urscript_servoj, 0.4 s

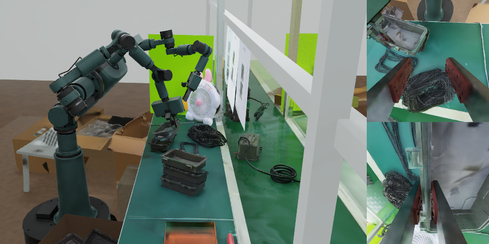R joints 80 117 114 74 -22 31 151, 384 -9 125, 30 9 -95, -94 18 -28, 9. L joints 123 -92 -2 43 57 108 117, 424 134 227, -41 -19 -89, -20 97 -11, 38. Camera 618 -1838 814, -10 93 -34, 99 10 0
servoj([1.3986, 2.0444, 1.9817, 1.2902, -0.3802, 0.5331, 2.6373]) # right
rq_move(230) # right
servoj([2.1421, -1.6136, -0.0429, 0.7472, 0.9946, 1.8766, 2.0450]) # left
rq_move(141) # left

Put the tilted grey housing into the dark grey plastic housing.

servoj([1.4129, 2.0770, 2.0169, 1.3199, -0.4225, 0.5119, 2.6673]) # right
rq_move(255) # right
servoj([2.1446, -1.6161, -0.0407, 0.7538, 0.9959, 1.8722, 2.0447]) # left
rq_move(144) # left
